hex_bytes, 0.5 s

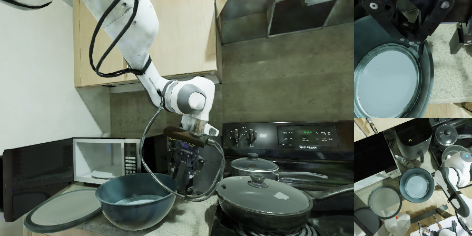R 9 200 595, -25 96 8, 89 26 -38, 45. Camera 359, 0 -2 100, 100 3 0

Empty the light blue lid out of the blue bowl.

7FC7FD8077F38087F37C1
